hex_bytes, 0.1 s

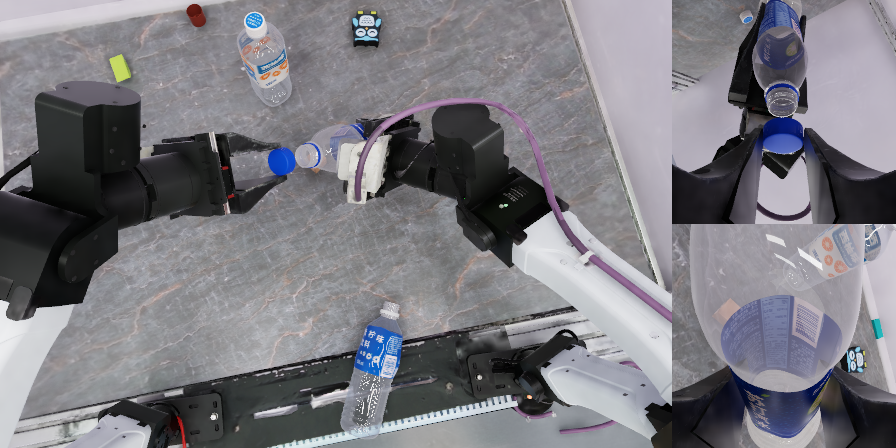R 29 580 232, -81 42 40, 10 -57 81, 48. L -77 458 156, 55 72 43, -12 -44 89, 29. Camera 753, 0 98 19, 100 0 0

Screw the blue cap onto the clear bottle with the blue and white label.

803804800800800800F217EA80981F80A7E9812FF1
